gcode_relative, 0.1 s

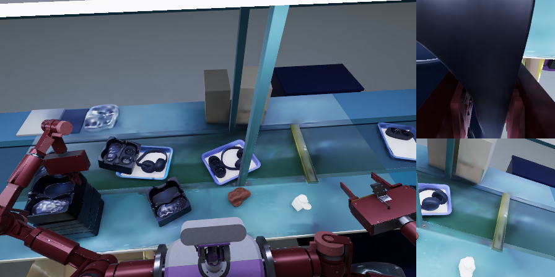R 180 -479 589, 92 3 -38, 14 -96 26, 92. L 411 598 320, -33 -3 -94, 8 -100 0, 13. Camera -128 17 1215, 65 -4 -76, -7 -100 -1

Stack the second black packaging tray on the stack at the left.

T2 G91 G1 X0.4 Y-0.3 Z-2.2 A0.0 B0.0 C0.0 S0.0
